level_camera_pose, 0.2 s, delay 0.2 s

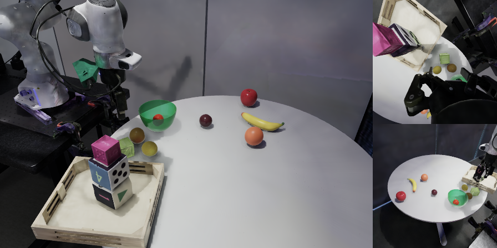R -219 523 824, -2 100 1, -44 -2 90, 88. Camera 721, 0 57 82, 100 0 0
R445631456498600501456498590088

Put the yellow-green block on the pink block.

R444657462500600500445500584088
